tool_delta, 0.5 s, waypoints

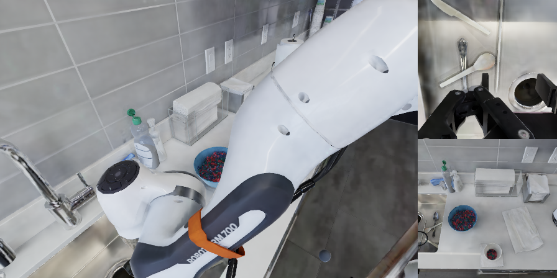R -156 581 214, -1 100 2, -60 1 -80, 60. Camera 584, -3 63 77, 100 4 0

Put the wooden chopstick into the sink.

R507497449499502500501
